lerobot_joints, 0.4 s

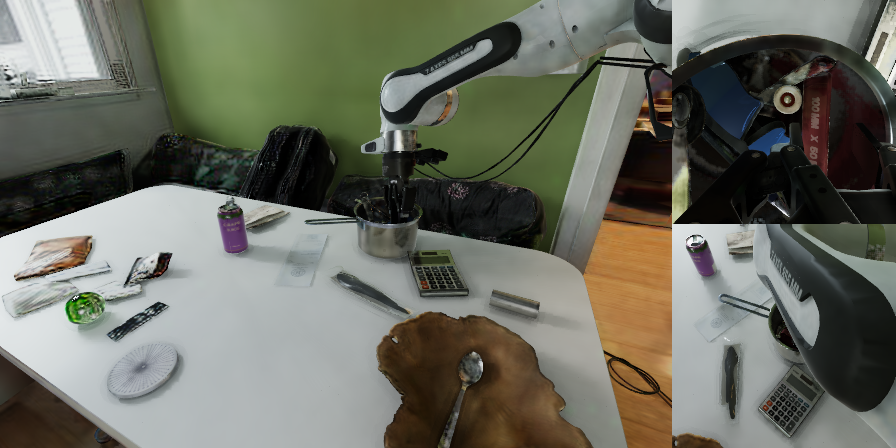R joints -17 62 24 -59 -11 106 -66, 717 -7 85, -23 17 -96, -88 38 28, 42. Camera 238 568 441, 71 -56 -43, -63 -78 -4
{"j1.pos": -17.2, "j2.pos": 62.3, "j3.pos": 24.1, "j4.pos": -58.5, "j5.pos": -11.4, "j6.pos": 106.0, "j7.pos": -65.9, "grip.pos": 48}

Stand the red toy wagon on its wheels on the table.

{"j1.pos": -16.0, "j2.pos": 63.6, "j3.pos": 23.0, "j4.pos": -58.0, "j5.pos": -12.5, "j6.pos": 107.8, "j7.pos": -64.5, "grip.pos": 49}
